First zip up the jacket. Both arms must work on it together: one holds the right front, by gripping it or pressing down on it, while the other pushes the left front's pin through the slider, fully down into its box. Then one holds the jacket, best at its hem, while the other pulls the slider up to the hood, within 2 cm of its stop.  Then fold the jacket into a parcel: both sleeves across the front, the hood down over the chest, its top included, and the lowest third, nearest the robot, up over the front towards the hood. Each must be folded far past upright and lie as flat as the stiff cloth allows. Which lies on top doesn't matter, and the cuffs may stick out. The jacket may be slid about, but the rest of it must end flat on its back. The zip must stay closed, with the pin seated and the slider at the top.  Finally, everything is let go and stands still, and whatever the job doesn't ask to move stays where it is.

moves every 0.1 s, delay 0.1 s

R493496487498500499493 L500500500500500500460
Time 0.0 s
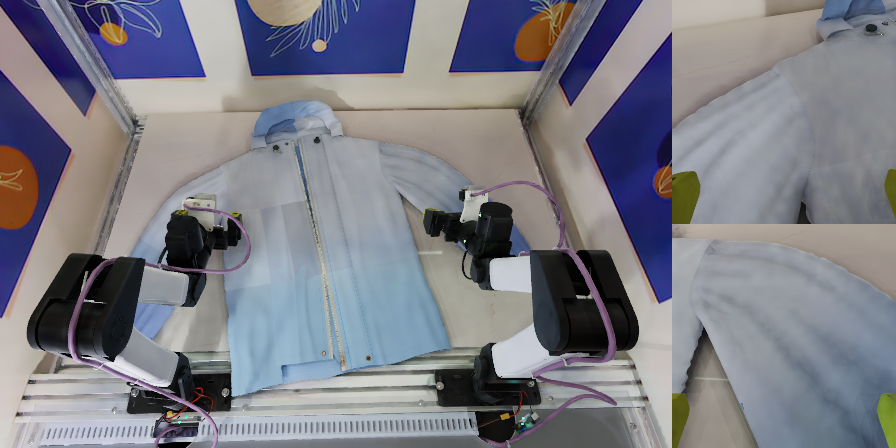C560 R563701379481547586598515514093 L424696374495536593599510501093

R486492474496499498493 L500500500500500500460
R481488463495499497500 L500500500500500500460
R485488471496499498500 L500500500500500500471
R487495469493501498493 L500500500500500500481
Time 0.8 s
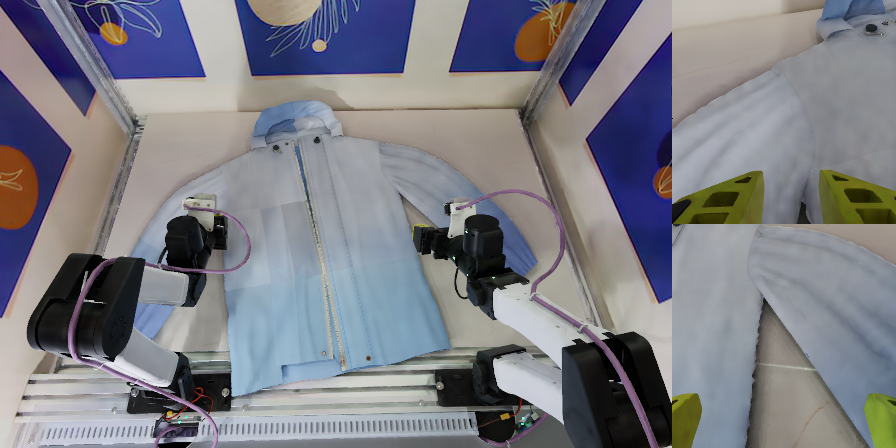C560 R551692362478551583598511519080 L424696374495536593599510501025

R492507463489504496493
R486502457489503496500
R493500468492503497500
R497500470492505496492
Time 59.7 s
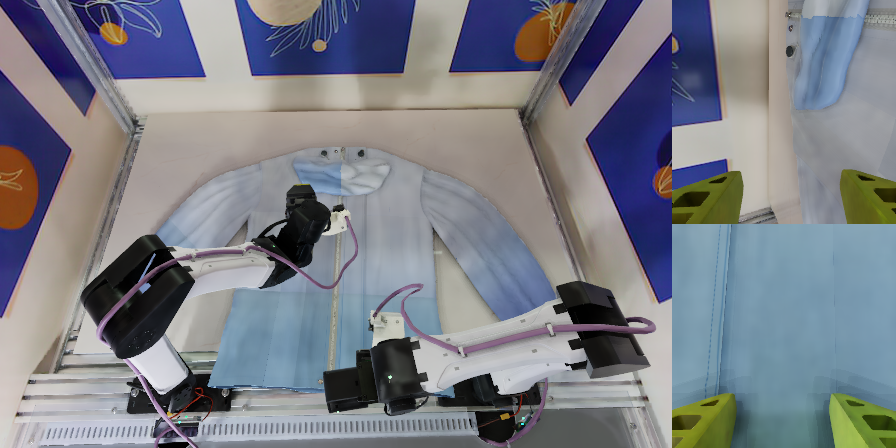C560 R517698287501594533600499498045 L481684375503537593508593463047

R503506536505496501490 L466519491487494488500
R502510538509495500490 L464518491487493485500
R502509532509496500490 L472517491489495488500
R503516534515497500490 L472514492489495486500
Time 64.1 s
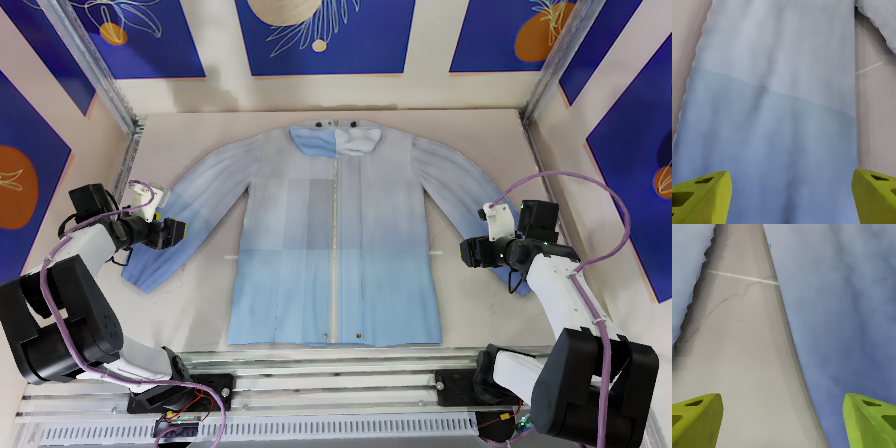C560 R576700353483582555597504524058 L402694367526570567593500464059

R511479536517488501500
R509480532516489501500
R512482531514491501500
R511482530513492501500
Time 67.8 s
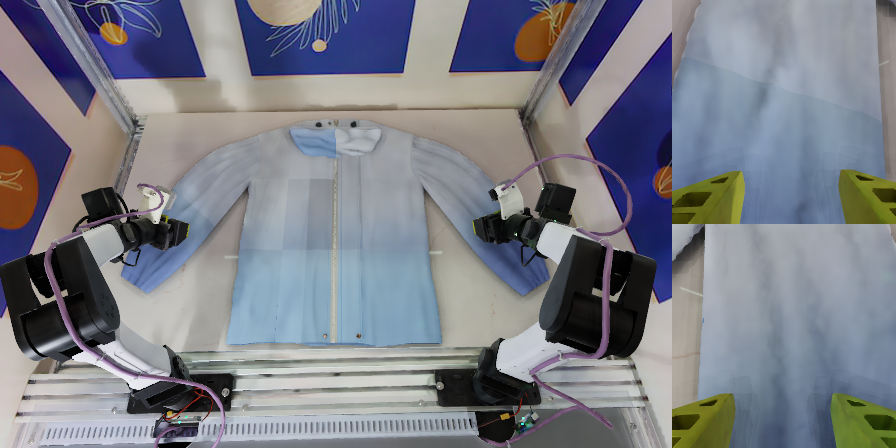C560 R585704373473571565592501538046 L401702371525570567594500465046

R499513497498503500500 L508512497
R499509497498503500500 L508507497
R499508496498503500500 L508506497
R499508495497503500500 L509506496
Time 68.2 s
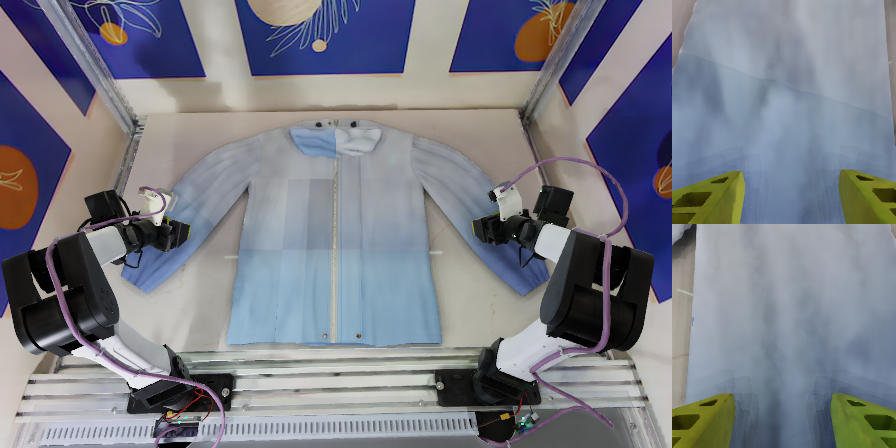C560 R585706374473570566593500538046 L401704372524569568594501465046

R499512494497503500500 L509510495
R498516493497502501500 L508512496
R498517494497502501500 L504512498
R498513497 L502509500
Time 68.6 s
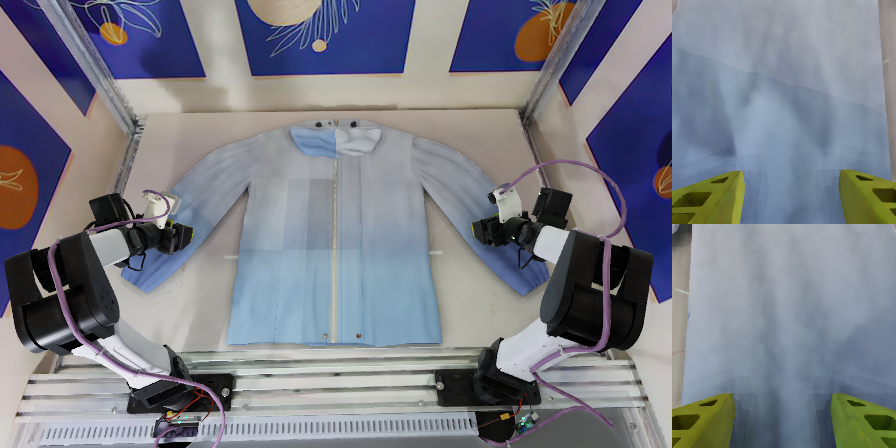C560 R585708373474571566593500537046 L403706371525570567593501464046

R499511498 L502509500
R499511498 L502508500
R499512497 L502508499
R498510496 L503506498
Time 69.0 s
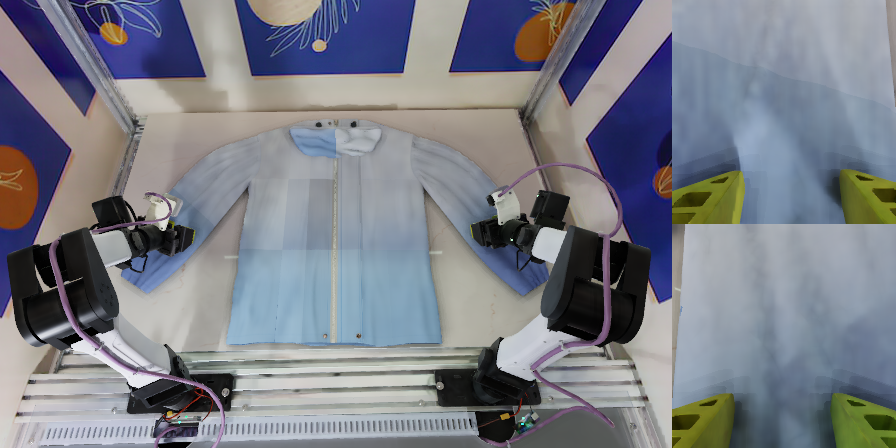C560 R585710373474571566593500537046 L402709371525570567593501464046

R498508496 L503504499
R498508495497501501500 L503503499
R498508495497501501500 L503503499
R498508495497501501500 L503503498
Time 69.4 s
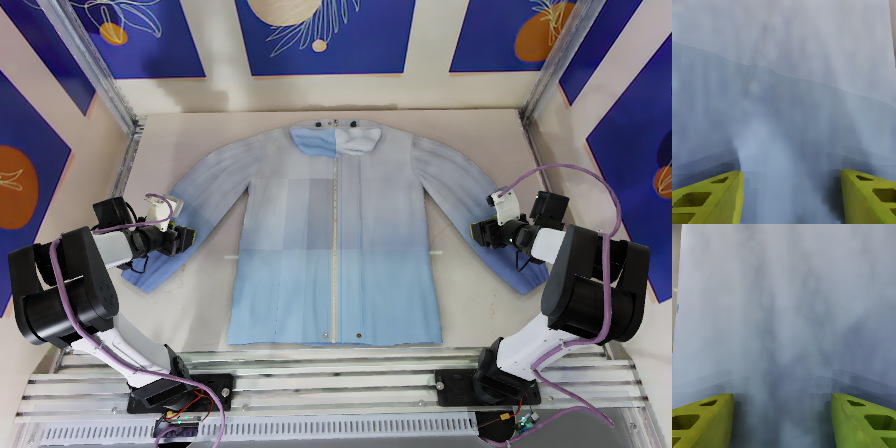C560 R586711374474570566593499537046 L402709371525569568593501464046

R498508495497501501500 L503503498
R498508495497501501487 L502503498499500500487
R498508495497501501487 L501502499499500500487
R497507494497500501493 L501502499499500500493
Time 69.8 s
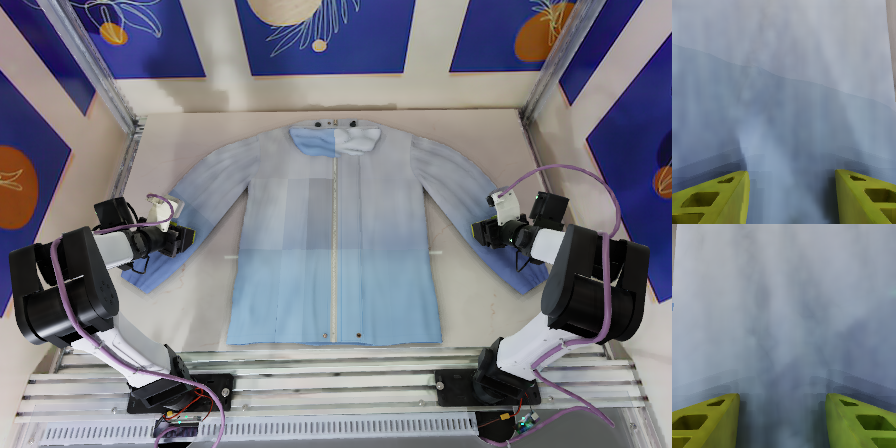C560 R586711374475570567593499536037 L403709371525569567593501464037

R497505495497500500500 L500502499
R497505495497499500500 L500502499
R497505495497499500500 L500502499
R497505495497500500494 L501502499499500500493
R497505495497500500494 L500502499499500500493
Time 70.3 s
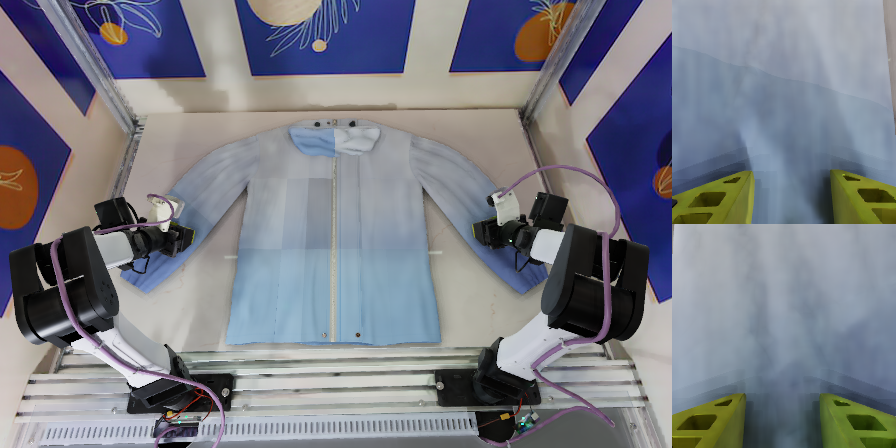C560 R586711374475570567594500535032 L403710371525569567593501464035

R498505495 L500501499499500500493
R500504495 L500501499
R500505495 L500501499
R500504495 L500501499
R500504496498500500471 L500501499499500500466
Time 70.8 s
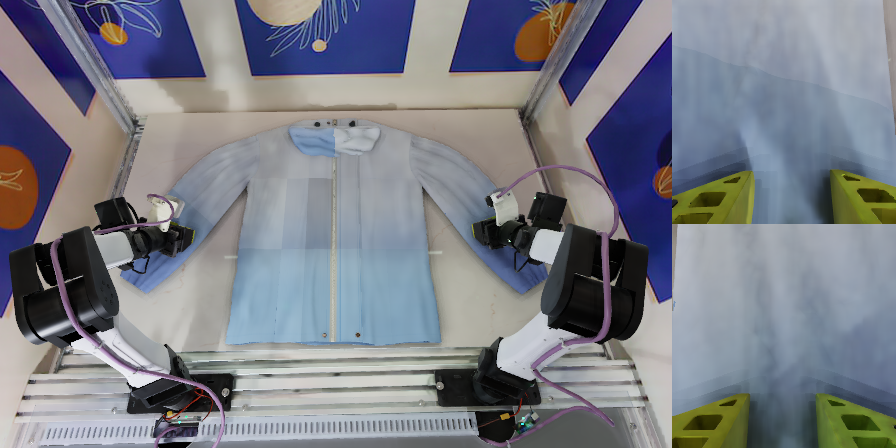C560 R585711374475570567594500535029 L403710371525569567593501464035

R500504496498500500471
R499503496498499500472
R497504495498498501480 L501501498
R497504495498498501480 L501501498
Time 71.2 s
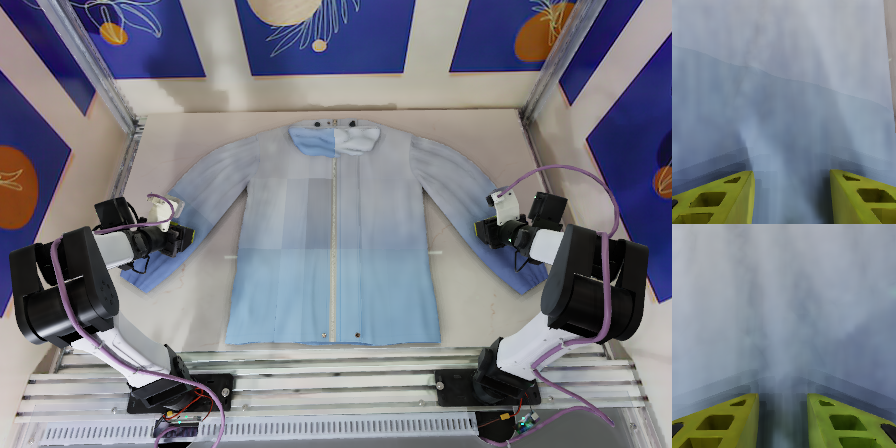C560 R586711374476570567594499534021 L403710371525569567593501464034

R497504495498498501480
R497504495 L501501498
R497504495 L501501498
R497504495 L501501499
R497504495 L501501498
R497504495 L500501499
R497504495
R497504495
R497504495
R497504495
R497504495
R497504495
R497504495
R497504495
R498502496498499501514
R499499498498499501506
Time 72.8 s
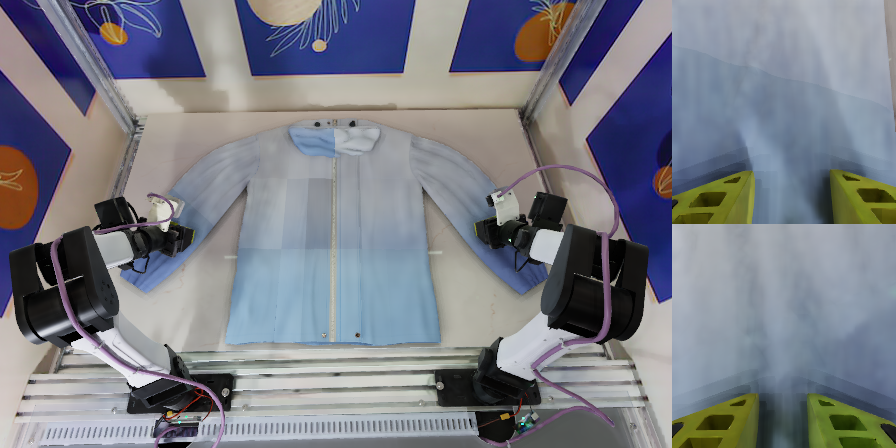C560 R586711374476570567594499534021 L403710371525570567593501464034

R500491501500499500507
R503483506502500499500
R502481503501500499518
R500479500500500499517
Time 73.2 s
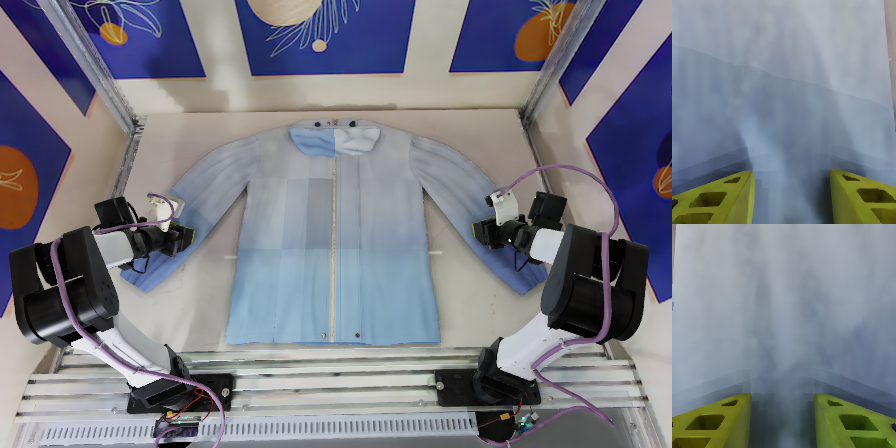C560 R585711373475571566593500536032 L403710371525570567593501464034

R500479500501500499509
R499482502502500500500
R500484506504500500500
R501486508505500499500
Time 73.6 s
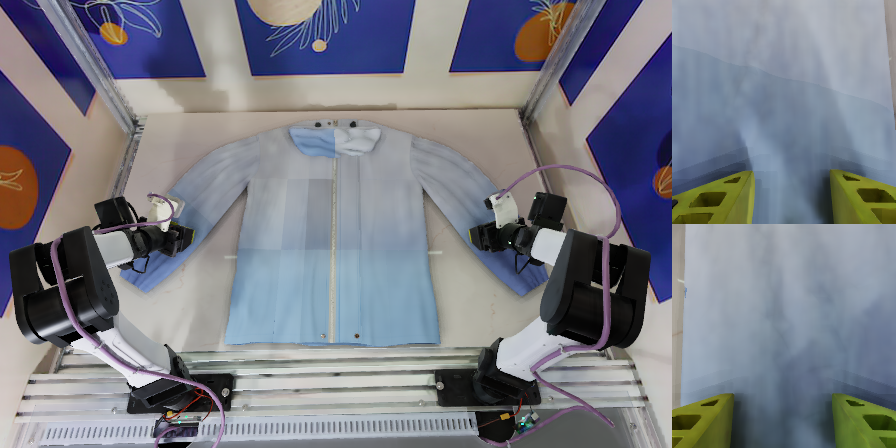C560 R584711370475574562593502535045 L403709371525570567593502464034

R501486509505500499500
R501486509505500499500
R501490509505500499500
R501492509505500499500
R501495509505500499500
R501496509505500499500
R501499508505500500500
R501502508505500500500
R500503507504500500500
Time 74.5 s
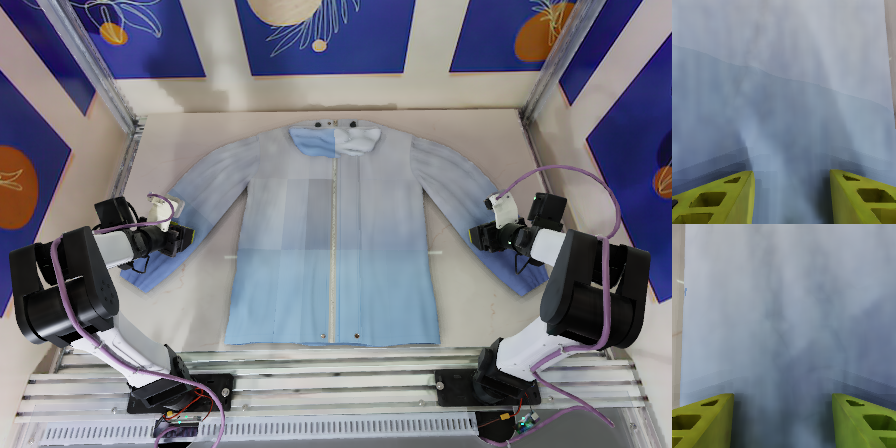C560 R584711371475574563593502536045 L403709371525570567593502464034

R500503506503500500500
R500502505
R500503504
R499503504
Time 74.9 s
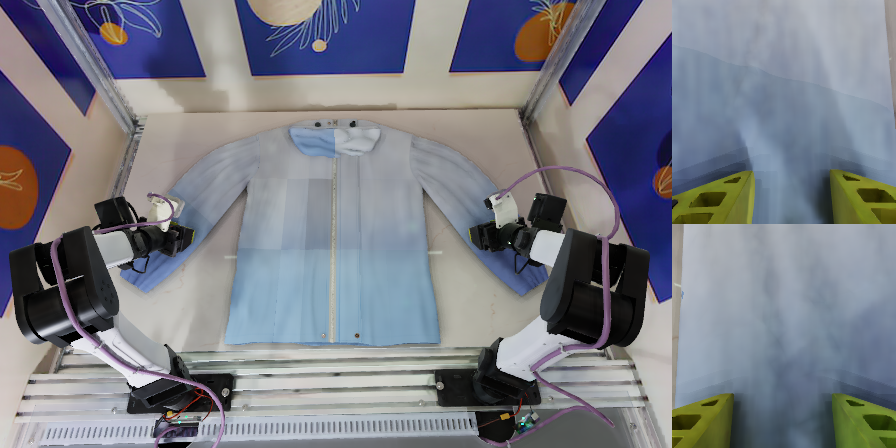C560 R585711371475572564593500536045 L403710371525570567593502464034

R499503504
R499503504
R499503503501500501488
R499503503501500501488
R501502504501501500493
R499502502
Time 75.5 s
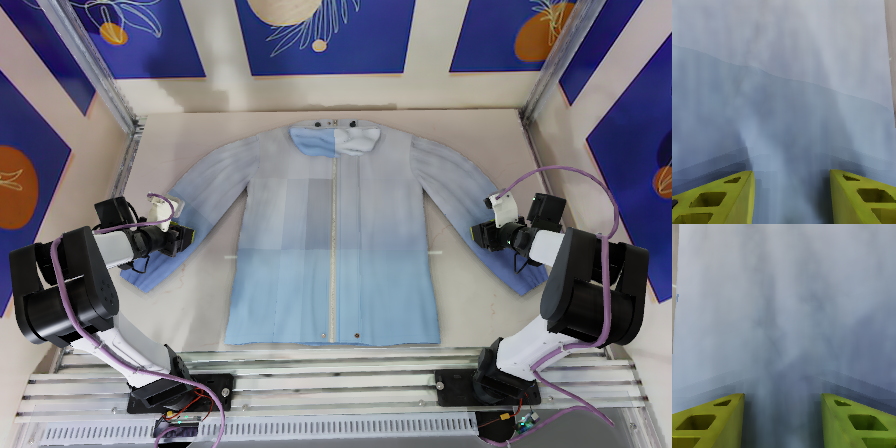C560 R585712372476572565594500535034 L403710371525570567593501464034

R499502502
R499502502
R499502502501500501494
R498502502501500501494
R498502501
R498502501
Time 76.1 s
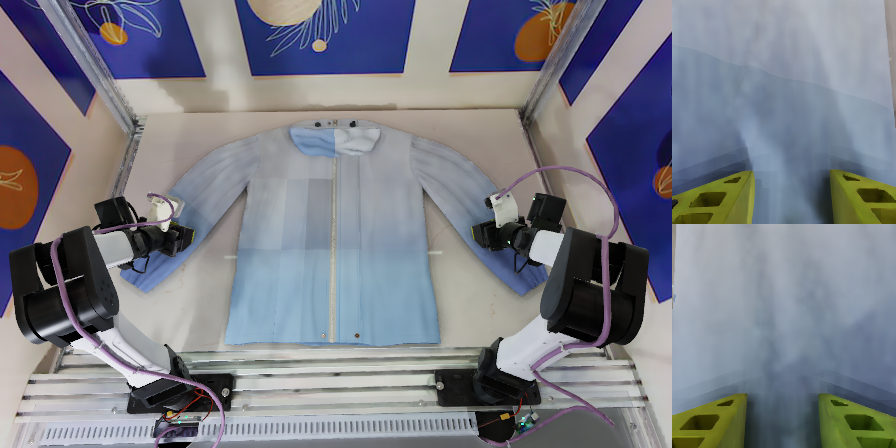C560 R585712372476572565594499535032 L403710371525570567593501464034

R498502501
R498502501500499502469
R498502501
R497502501
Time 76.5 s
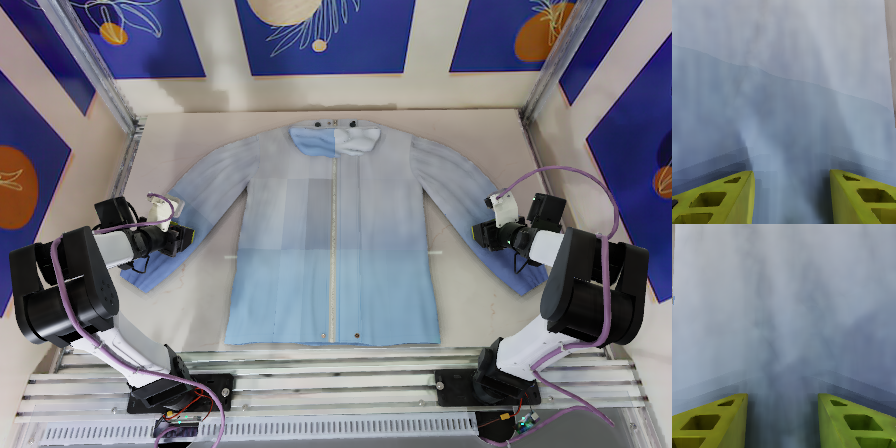C560 R585712372476572566594500534031 L403710371525570567593501464034

R497502501
R497502501
R497502501
R497502501
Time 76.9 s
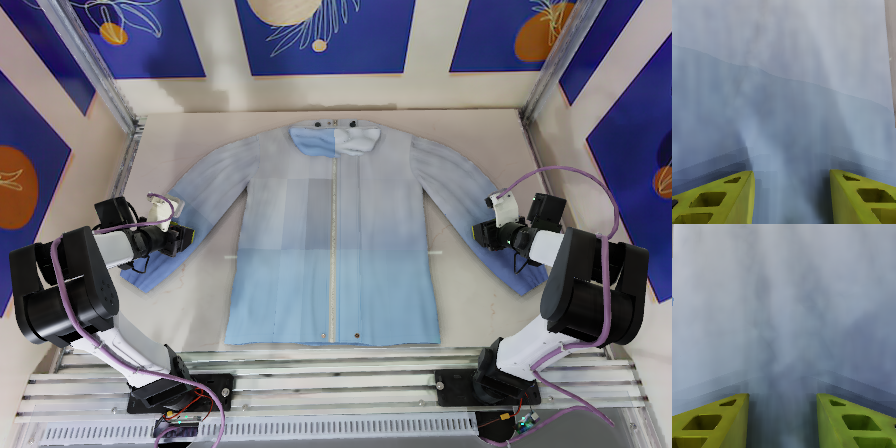C560 R585711372477572566594500533030 L403710371525570567593501464034

R497502501
R497502501
R497502501
R497502501
R497502501
R497502501
R497502501
R497502501
R497502501
R497502501
R497502500
R497500500501497500515
R496499500501497500515
R496499500501496500513
R498499501501496499500
R498502501501496499500
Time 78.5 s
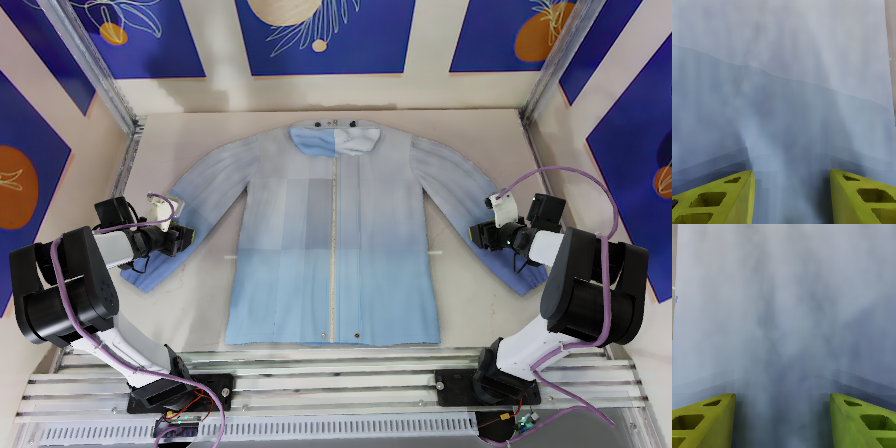C560 R585712372476572566594500535043 L403710371525570567593501464034

R498504501501497499500
R498504501501497500500
R498504501
R498504501
R498504500
R498504501
R498504500
R498504501500497500490
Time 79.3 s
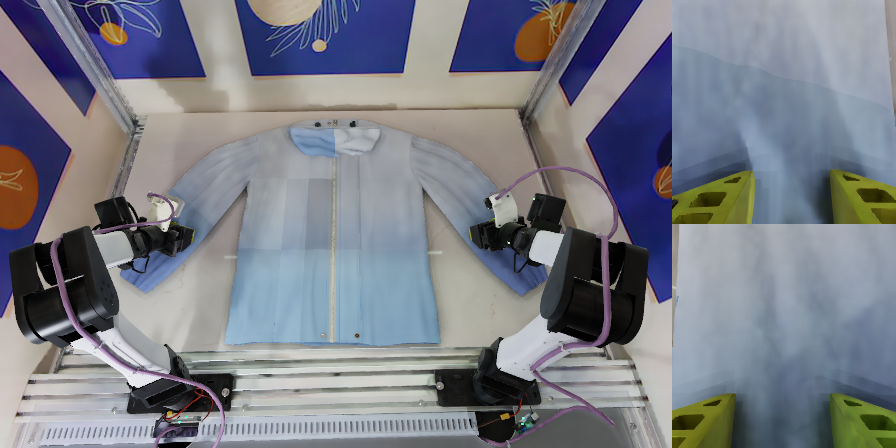C560 R585712372476571566594499535043 L403710371525570567593501464034

R498504500500497500490
R500504500500498499494
R499504500
R499504500
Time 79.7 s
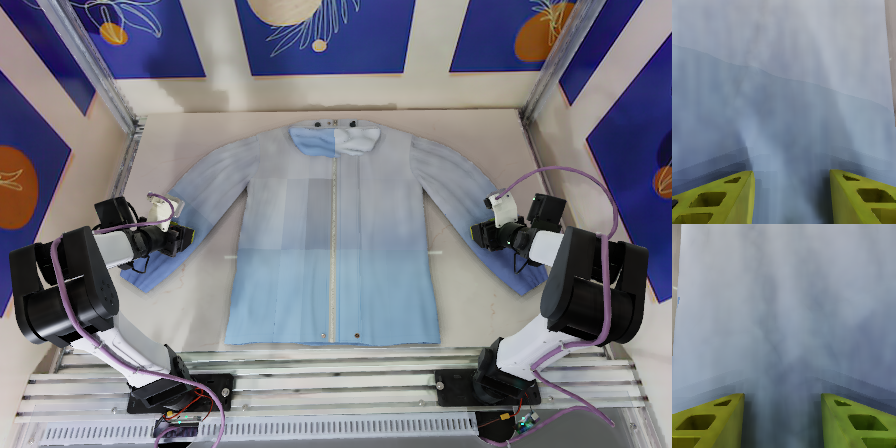C560 R585712373475571566593499536034 L403710371525570567593501464034

R499504499
R499504499499498500494
R499504499499498500494
R498504499
R498504499
R498504499
R498504499
R498504499499498500470
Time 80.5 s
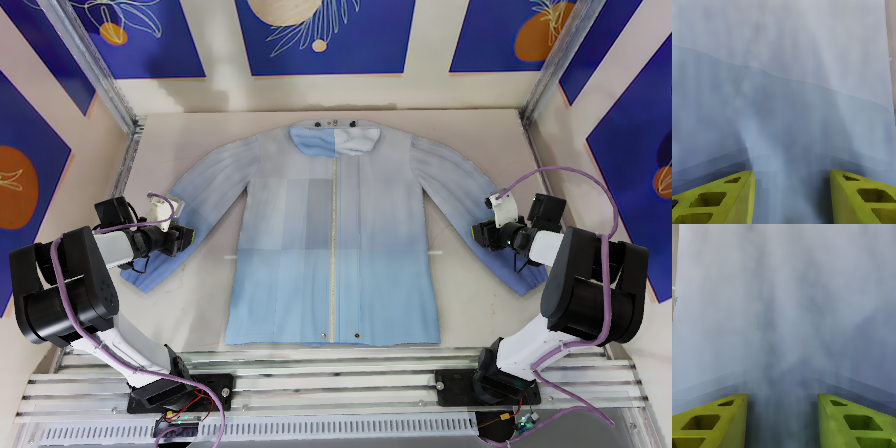C560 R585712373475571566593499536031 L403710371525570567593501464034

R498504499499498500470
R498504499499498500471
R498504499
R498504499
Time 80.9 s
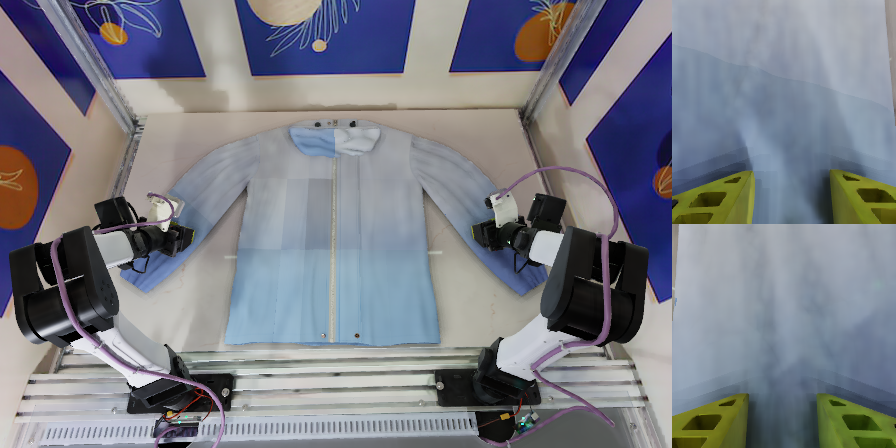C560 R585712373475571566593499536030 L403710371525570567593501464034

R498504499
R498504499
R497504499
R497504499
R498504499
R498504499
R497504499
R497504499
R498504499
R497504499
R497504499
R498504499
R498504499
R497501499499497500516
R497498499499497500516
R499492501501498499515
R502486503503499498500
R502488497501499499500
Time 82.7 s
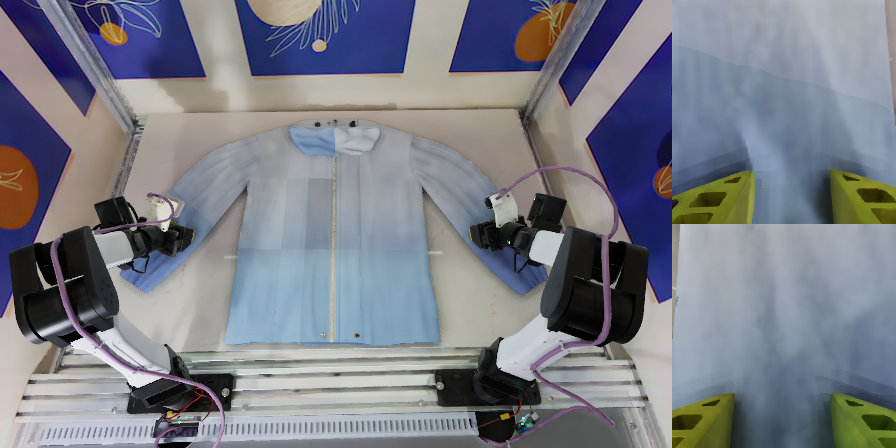C560 R585711373475571566593499536044 L403710371525570567593501464034

R503489492
R503490489500499499500
R501490491
R501491494
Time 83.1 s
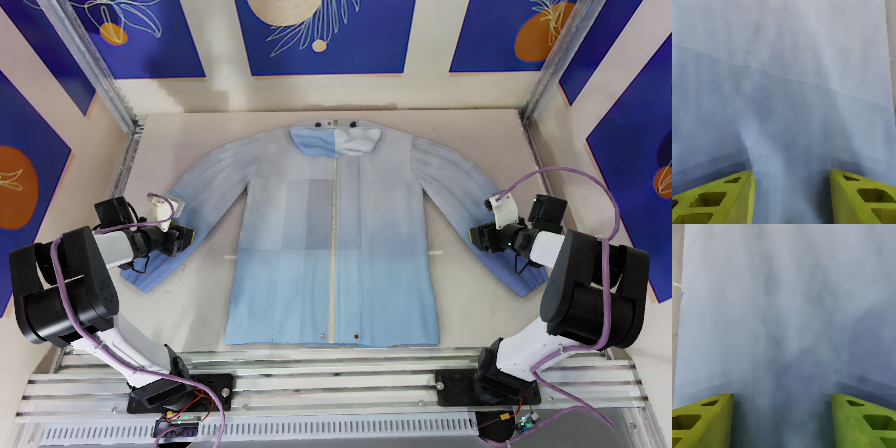C560 R585711371475572565593499537045 L403709371525570567593502464034

R501491497
R502491498
R502491498
R502494498
R502497498
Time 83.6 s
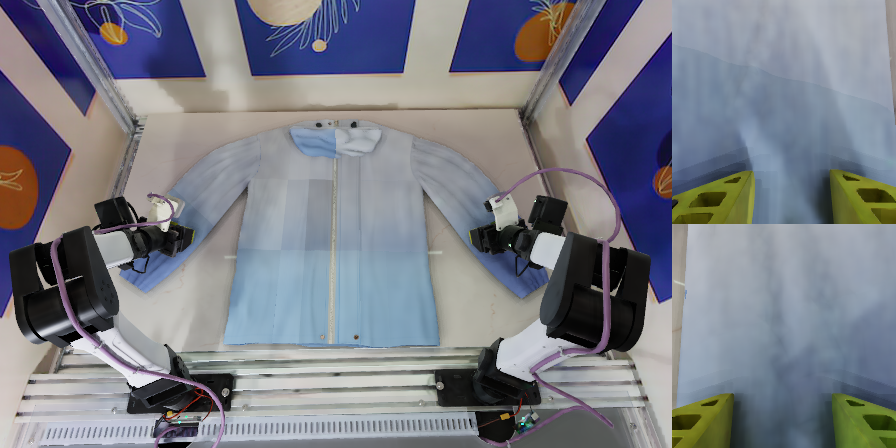C560 R584711370475572564593499537045 L403709371525570567593502464034

R502499500
R502502500
R502505501
R502505501
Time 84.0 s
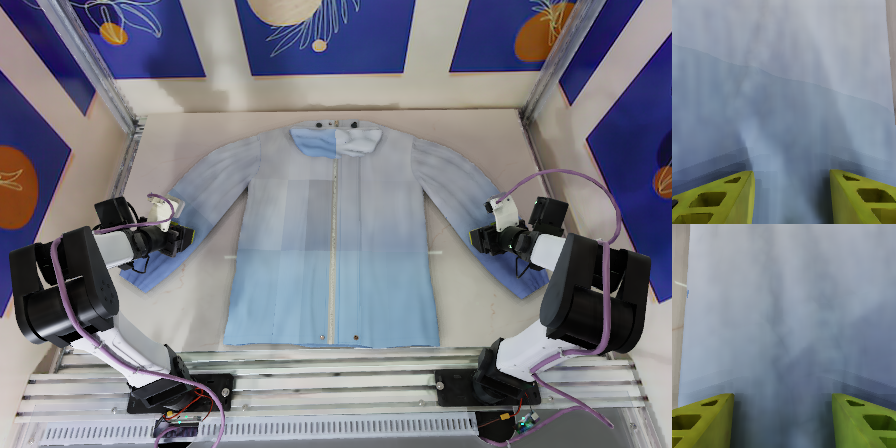C560 R584711369475572565593499537045 L403709371525570567593502463034

R502505500
R502505500
R502505500
R502505500
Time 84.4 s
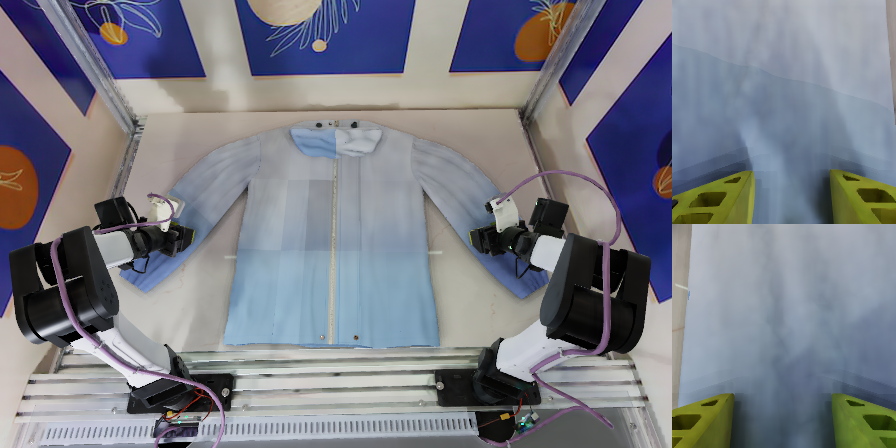C560 R584711369474571566593499537045 L403710371525570567593502464034

R502505500
R502505500500499499493
R502505500500499499493
R503505500
R502505500
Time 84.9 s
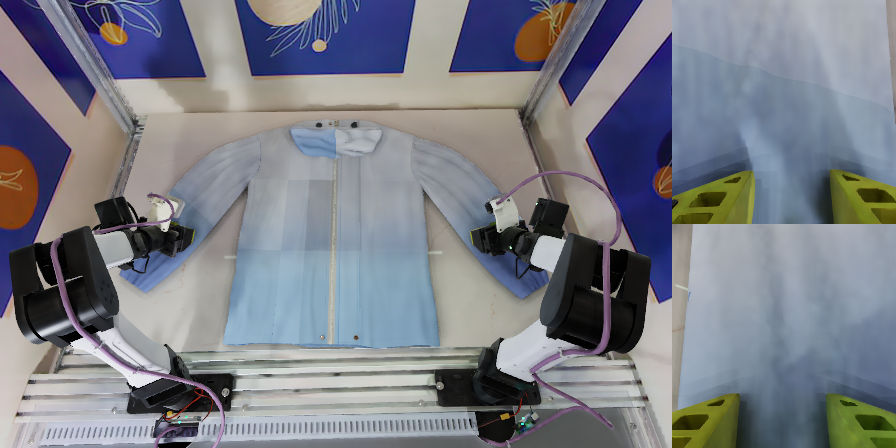C560 R584711369474571566593499537039 L403710371525570567593502464034

R502505500
R502505500
R502505500499499499493
R502505500499499499493
R501505499499499499495
R500504499
